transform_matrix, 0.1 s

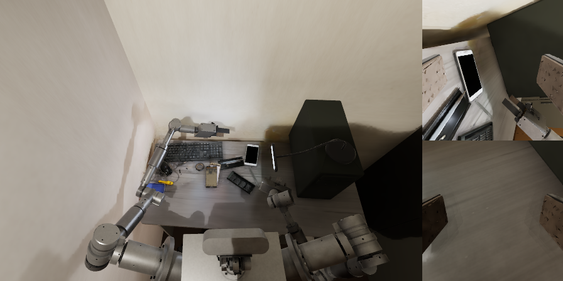R 378 -303 54, 60 -35 -72, -49 -87 2, 78. L 638 -19 177, 8 -94 -34, -34 -34 88, 77. Camera -84 43 1230, 54 1 -84, -2 -100 -3
right matrix: 0.635 -0.486 0.600 0.378 -0.335 -0.873 -0.353 -0.303 0.696 0.023 -0.718 0.054; gripper: 0.078
left matrix: 0.939 -0.336 0.076 0.638 -0.047 -0.344 -0.938 -0.019 0.341 0.877 -0.339 0.177; gripper: 0.077

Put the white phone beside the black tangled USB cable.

right matrix: 0.534 -0.418 0.735 0.462 -0.248 -0.909 -0.336 -0.270 0.808 -0.003 -0.589 0.052
left gripper: 0.078
